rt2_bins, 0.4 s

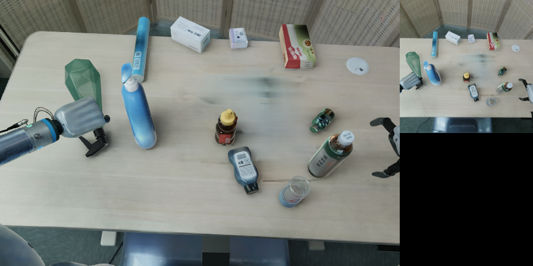R 339 -358 195, 26 62 -74, 93 6 37, 102, tips -50 64 131, -57 155 130, -60 81 85, -71 68 75, -75 71 47. L 397 351 112, 26 22 -94, 61 -80 -1, 57, tips -10 84 127, 3 134 140, 8 93 80, 28 73 79, 50 83 86. Camera 13 23 848, 46 3 -89, 7 -100 0

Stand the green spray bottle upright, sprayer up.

0 128 128 128 128 128 128 0 128 128 128 128 128 128 128 128 128 128 128 128 128 128 128 132 127 116 178 108 108 89 128 128 128 128 128 128 128 128 128 128 128 128 128 128 128
